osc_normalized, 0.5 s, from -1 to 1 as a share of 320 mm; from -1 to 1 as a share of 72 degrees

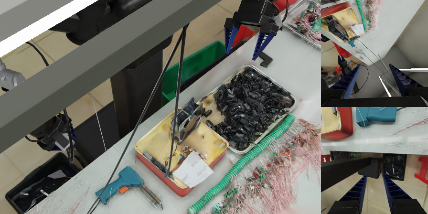R 34 -391 83, 21 35 -91, 6 -93 -35, 46. L 341 22 445, 33 -70 -63, 89 0 47, 92. Camera 717 -630 1227, -42 40 -82, 69 72 0

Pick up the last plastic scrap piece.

[0.000, 0.000, 0.000, 0.000, 0.000, 0.000, 0.08, 0.130, 0.200, -0.212, 0.050, 0.033, 0.095, -0.80]
